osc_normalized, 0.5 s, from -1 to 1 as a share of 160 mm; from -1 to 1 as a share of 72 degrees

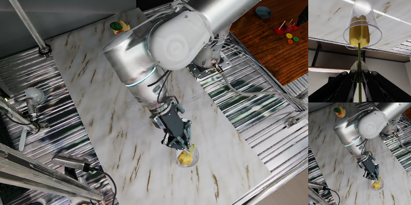R 409 417 195, -23 67 -70, -94 -34 -2, 0. Camera 613 510 896, -24 -39 -89, -88 47 3

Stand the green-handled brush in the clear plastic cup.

[0.001, -0.006, -0.245, 0.000, 0.000, 0.000, 1.00]
